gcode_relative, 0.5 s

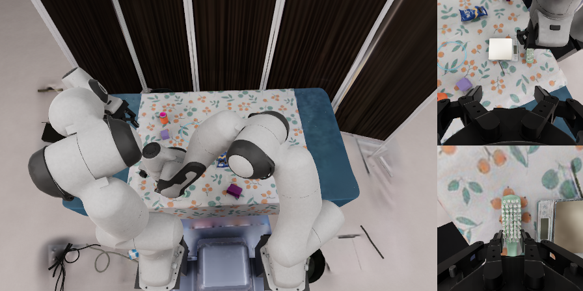R 272 254 41, 1 0 -100, 92 -39 1, 26. L 425 393 239, -15 -40 -91, -93 36 0, 85. Camera -185 10 1137, 53 1 -85, 1 -100 0

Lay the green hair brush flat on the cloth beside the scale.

T1 G91 G1 X0.5 Y-0.1 Z-7.1 A-0.1 B-0.2 C0.0 S0.1
